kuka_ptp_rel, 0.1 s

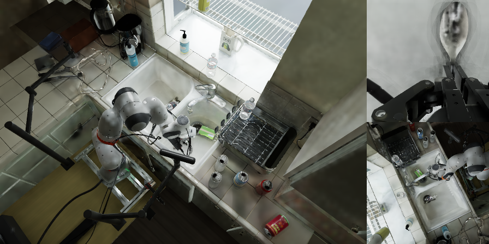R joints -20 22 -2 -145 6 167 -22, 409 -172 -180, 0 3 -100, 13 99 3, 9. Camera -45 -611 1376, 33 31 -89, 68 -73 0

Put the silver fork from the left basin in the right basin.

PTP_REL {A1 0.22, A2 -0.04, A3 -0.20, A4 -0.01, A5 -0.15, A6 -0.03, A7 0.19}
GRIP(3.2)
